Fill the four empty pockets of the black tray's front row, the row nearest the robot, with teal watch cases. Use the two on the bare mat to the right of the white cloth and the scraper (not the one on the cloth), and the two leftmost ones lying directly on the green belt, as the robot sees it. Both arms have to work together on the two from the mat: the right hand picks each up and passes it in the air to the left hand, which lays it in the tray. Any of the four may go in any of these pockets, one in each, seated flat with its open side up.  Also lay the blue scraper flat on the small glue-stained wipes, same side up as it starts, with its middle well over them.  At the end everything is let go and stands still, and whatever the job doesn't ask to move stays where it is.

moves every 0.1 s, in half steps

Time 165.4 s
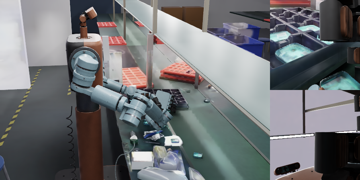C520 R519662673499402522557482420058e504632574 L553708728509557582599490497039e439664748

hold
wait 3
L500478492
L499456483
L497424482
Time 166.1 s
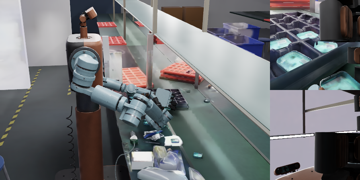C520 R519662673499402522557482420058e504632574 L553701726509557582599490496039e437662745

L499448491
L499486498
hold
hold
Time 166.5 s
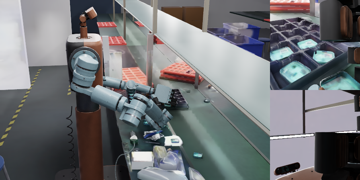C520 R519662673499402522557482420058e504632574 L553697725508558581599490497039e435660741

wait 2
L501496502501500498500e499504504
L503488509502500494500e496508507
L504476522504498489500e492510512
L503464530505494485500e488514513
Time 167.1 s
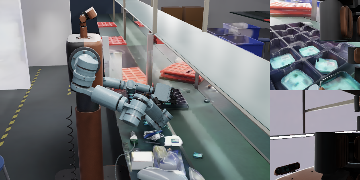C520 R519662673499402522557482420058e504632574 L554694729510556582599484499039e434662743

L502456540506492481500e485516516
L498446547507492477500e480520523
L490438553510492476500e477524528
L480436557508490475500e474524532
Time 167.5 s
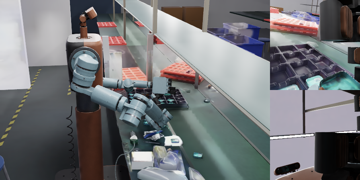C520 R519662673499402522557482420058e504632574 L553681740514548587594467503039e429666748

L471436560505486476500e470526537
L460436561505486478500e469524539
L450442560502486480500e464524541
L443448562501486482500e460522542
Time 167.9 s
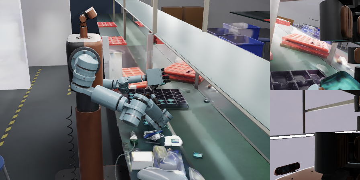C520 R519662673499402522557482420058e504632574 L543667754511542590587452512039e422671756

L435458562500486485500e459520544
L429470560499486491500e458518548
L427486555496488499500e458514548
L425498552496488505500e458512548
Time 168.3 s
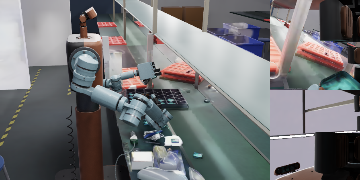C520 R519662673499402522557482420058e504632574 L528661767503542591583448522039e413674766

L427512547495492509500e458508548
L429524539496496513500e457506550
L431534533496496520500e460502548
L434540526495500524500e465500546
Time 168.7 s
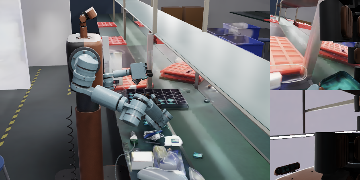C520 R519662673499402522557482420058e504632574 L513666776494544589587459526039e405675776

L438544519496504526500e466498544
L441546513498506527500e467496540
L448544507498508527500e472494535
L451540502499508525500e475494532
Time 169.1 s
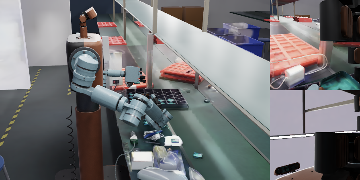C520 R519662673499402522557482420058e504632574 L501676778489543589595478523039e399675784

L458536500500508521500e479494527
L467530498500508519500e483494522
L473520498500506515500e488496517
L486510498498504506500e492498512
